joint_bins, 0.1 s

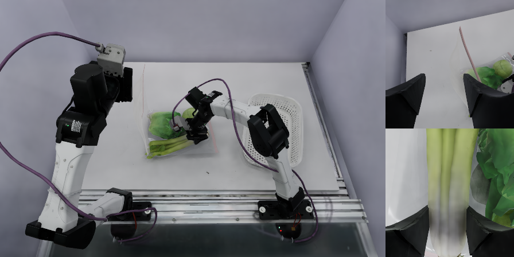R joints 42 127 99 -52 -31 -68, 301 42 36, -23 48 -85, 92 39 -3, 45. L joints -14 59 86 -45 -9 6, 296 264 412, 95 -8 -30, -12 -98 -14, 55. Camera -196 51 972, 50 -1 -86, -1 -100 0

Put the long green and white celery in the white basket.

125 125 134 116 130 124 1 128 128 128 128 128 128 170
